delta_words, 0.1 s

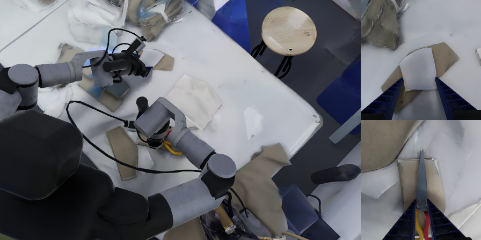R -84 1246 293, -10 100 1, 19 0 98, 24. L -148 1256 613, 47 74 48, 72 -1 -70, 73. Camera 1274, 0 96 28, 100 0 0

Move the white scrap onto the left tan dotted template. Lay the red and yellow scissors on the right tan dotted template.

R right 0 tipaway 0 open 20 L up 1 tipaway 0 open 18
